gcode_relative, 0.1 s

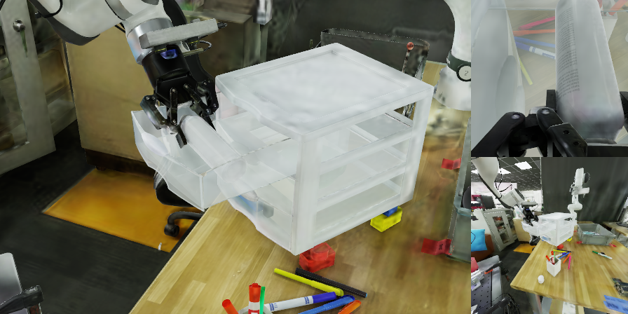R 526 176 253, 8 -74 -67, -99 -11 0, 51. Camera 188 -630 760, 39 75 -53, 89 -46 0

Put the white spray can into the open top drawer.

G91 G1 X-1.4 Y-0.1 Z1.0 A-0.4 B0.3 C0.0 S62.1
